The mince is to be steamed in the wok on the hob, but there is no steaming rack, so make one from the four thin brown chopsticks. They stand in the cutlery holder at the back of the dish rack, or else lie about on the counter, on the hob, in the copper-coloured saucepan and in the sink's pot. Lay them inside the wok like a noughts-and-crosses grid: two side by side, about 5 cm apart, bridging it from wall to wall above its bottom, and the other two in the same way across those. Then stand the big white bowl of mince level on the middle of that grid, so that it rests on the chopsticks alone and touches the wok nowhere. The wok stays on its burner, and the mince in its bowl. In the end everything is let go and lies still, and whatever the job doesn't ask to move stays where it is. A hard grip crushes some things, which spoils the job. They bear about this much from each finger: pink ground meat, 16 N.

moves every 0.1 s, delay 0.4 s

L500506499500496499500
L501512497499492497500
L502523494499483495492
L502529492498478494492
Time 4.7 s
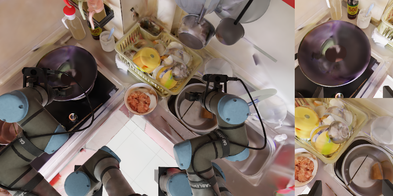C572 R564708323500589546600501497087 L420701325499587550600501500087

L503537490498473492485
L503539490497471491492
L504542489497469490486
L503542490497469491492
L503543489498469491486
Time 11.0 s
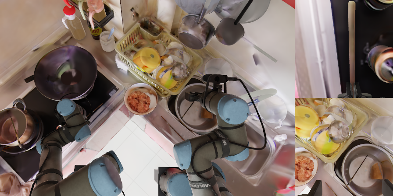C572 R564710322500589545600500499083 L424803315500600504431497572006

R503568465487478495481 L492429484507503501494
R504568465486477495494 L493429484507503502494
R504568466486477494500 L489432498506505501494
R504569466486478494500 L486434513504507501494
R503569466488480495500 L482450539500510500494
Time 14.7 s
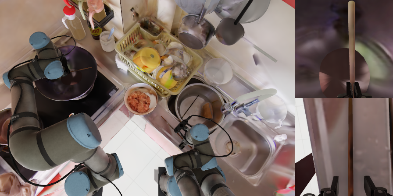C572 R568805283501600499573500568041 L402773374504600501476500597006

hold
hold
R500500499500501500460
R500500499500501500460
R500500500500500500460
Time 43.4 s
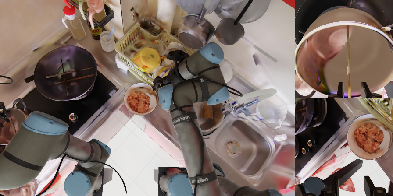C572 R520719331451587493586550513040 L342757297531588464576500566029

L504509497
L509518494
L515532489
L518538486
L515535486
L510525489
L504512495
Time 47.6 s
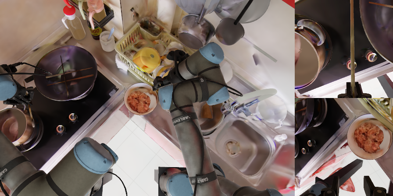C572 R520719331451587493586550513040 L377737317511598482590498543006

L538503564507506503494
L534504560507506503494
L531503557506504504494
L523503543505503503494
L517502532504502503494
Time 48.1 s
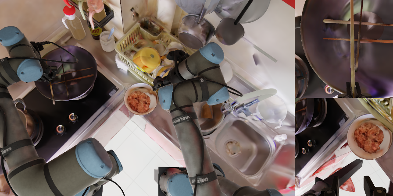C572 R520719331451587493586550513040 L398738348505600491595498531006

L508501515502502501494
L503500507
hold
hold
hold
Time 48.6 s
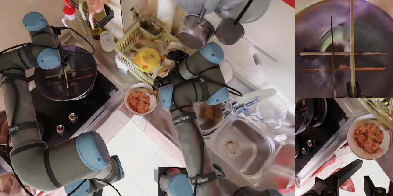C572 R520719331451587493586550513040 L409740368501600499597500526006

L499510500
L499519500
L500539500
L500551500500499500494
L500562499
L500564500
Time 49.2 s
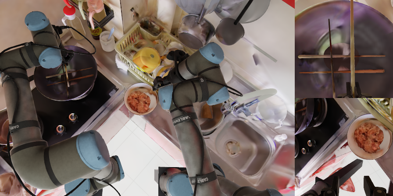C572 R520719331451587493586550513040 L410740370500600500597500525006

L500554499
L500543500
L500526500
L500518500
L500507499500499500514
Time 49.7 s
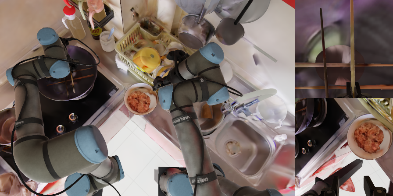C572 R520719331451587493586550513040 L410765370500600500597500525006

L500503499500499500505
L500501500500500500505
hold
hold
hold
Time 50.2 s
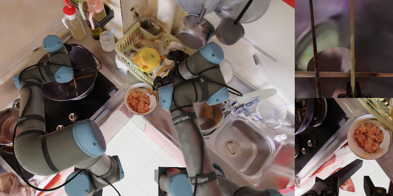C572 R520719331451587493586550513040 L410775370500600500597500526006

hold
hold
hold
hold
hold
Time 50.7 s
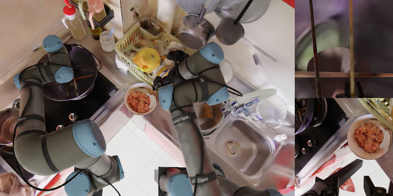C572 R520719331451587493586550513040 L410775370500600500597500526010

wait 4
L501489500
L501479499
L517466492499500497505
L533462485498501495505
L550457477496502492511
L555456475495502491506
L559457473495502491512
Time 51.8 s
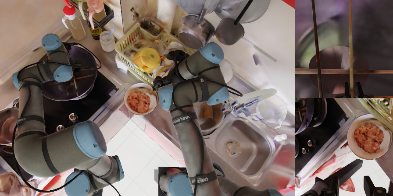C572 R520719331451587493586550513040 L411771369501600499597500526011

L560459473496501491506
L563475472500499492508
L565490472503496493500
L561519470506494494500
L554535469507492494500
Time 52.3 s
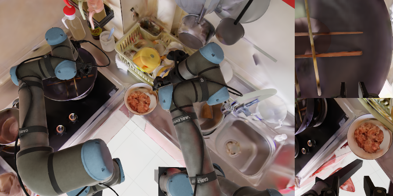C572 R520719331451587493586550513040 L433753359513599492597489524024

L547548467508492494500
L545549467508491494500
L541548469507492495500
L539545471506492495500
L530534478504495497500
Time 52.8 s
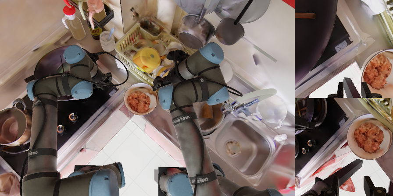C572 R520719331451587493586550513040 L460757345524597500593477530029

L522525483503496497500
L510511493
L504504497
hold
hold
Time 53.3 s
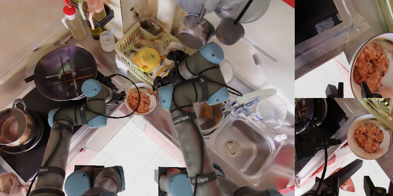C572 R520719331451587493586550513040 L477777332531594512587467537029

hold
L503508501
L506518502
L510531504
L511536505
L510532504
L507525502
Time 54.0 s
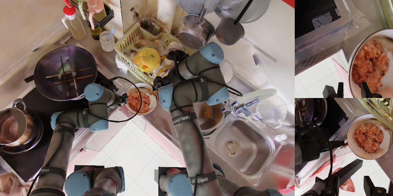C572 R520719331451587493586550513040 L479781331531594513586466538029

L504512501
L502506500
L500500500500500500470
L500500500500500500470
L500500500500500500471
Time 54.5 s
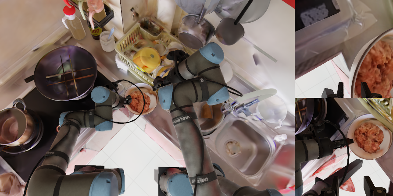C572 R520719331451587493586550513040 L483793333531594513586466538029

L500500500500500500486
L500500500500500500494
L500500500500500500494
L500500500500500500494
hold
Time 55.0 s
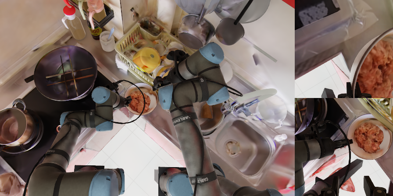C572 R520719331451587493586550513040 L484794333532594513586466538005

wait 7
L499492499
L498485497
L493471493
L488464489
L486451487
L488446488
L493439493
L496438497
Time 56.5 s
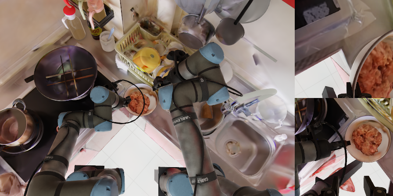C572 R520719331451587493586550513040 L482788331531594513586466538006

L499435500
L499435500
L495436502
L490437504
L473448510
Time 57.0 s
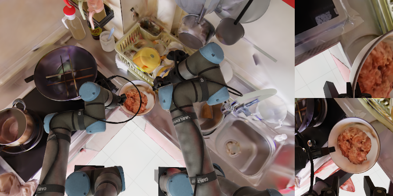C572 R520719331451587493586550513040 L478763326531594513586466538006

L461458514
L447477518
L444488520
L440497521
L441498522
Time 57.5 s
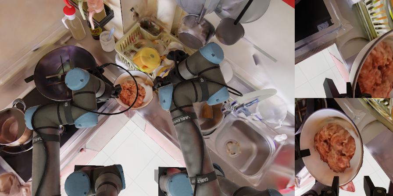C572 R520719331451587493586550513040 L472736328531594513586466538006

L441499522
L440500522
L440499521
L440499521
L441499521
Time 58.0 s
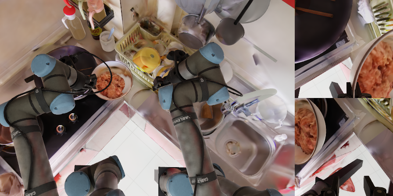C572 R520719331451587493586550513040 L446732338532594513586466538006

L440500521
L440499521
L440499521
L441501521
L441503521
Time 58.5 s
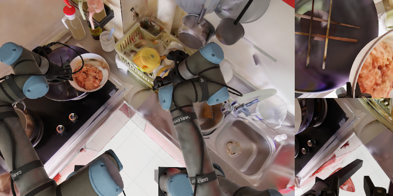C572 R520719331451587493586550513040 L419732347532594513586466538006

L451518518
L460531514
L479541507
L490541503
L500534500
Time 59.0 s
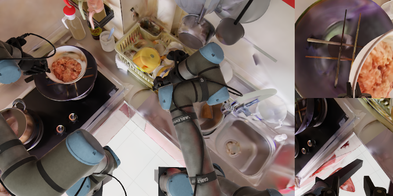C572 R520719331451587493586550513040 L392733357532594513586466538006

L500525500
L500512500
L500505500
hold
hold
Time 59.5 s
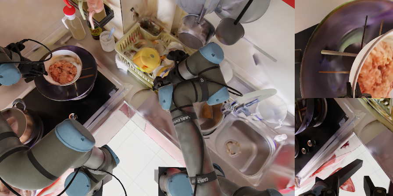C572 R520719331451587493586550513040 L384749360532594513586466538006

L500507501
L500514501500500498494
L501518501
L500516501
L500511500
L500507500
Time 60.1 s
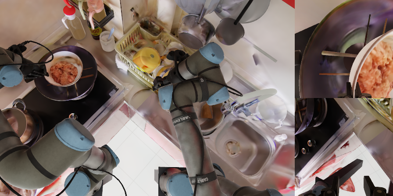C572 R520719331451587493586550513040 L385753360532594513586466538006

L501504500
L500504500
L500503500501500499514
L500502500501500499508
L500501500500500500508
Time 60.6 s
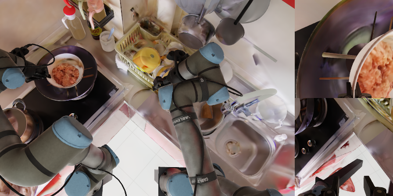C572 R520719331451587493586550513040 L385758360533593513585464538006

hold
hold
hold
hold
hold
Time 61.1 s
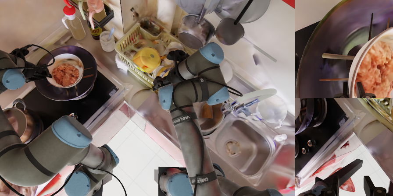C572 R520719331451587493586550513040 L385759360534593514585464538014

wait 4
L500500500500500500514
L500500500500500500514
L500500500500500500514
hold
hold
hold
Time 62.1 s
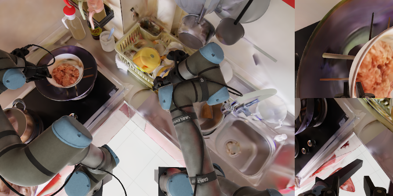C572 R520719331451587493586550513040 L385759360533593513585464538019

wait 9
L497490499
L494481498
L491463492500500500513
L490451488500500500513
L493444484500500500533
L497446483500500500522
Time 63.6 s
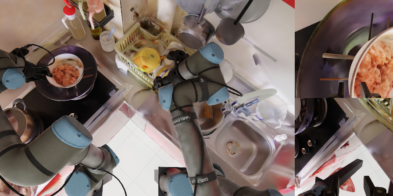C572 R520719331451587493586550513040 L384759360533593513585464538027

L500459485500500500529
L499471489501500500517
L499487495500500500509
L500493498
L500499499
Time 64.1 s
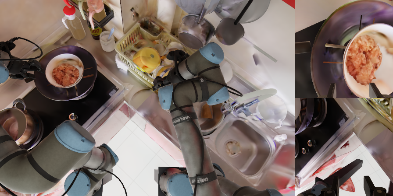C572 R520719331451587493586550513040 L381736354534593513585464538057

hold
hold
hold
hold
hold
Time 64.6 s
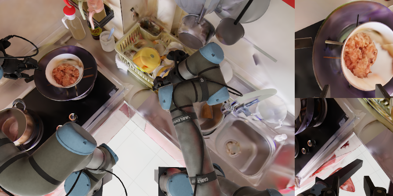C572 R520719331451587493586550513040 L381731353533593513585464538069

hold
hold
hold
hold
hold
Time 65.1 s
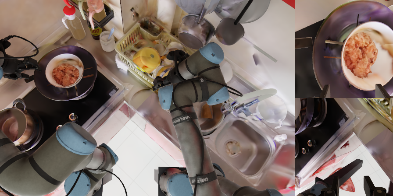C572 R520719331451587493586550513040 L381731352534593513585464538069

hold
hold
hold
hold
hold
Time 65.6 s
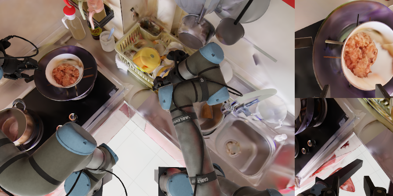C572 R520719331451587493586550513040 L381731352534593513585464538069

done
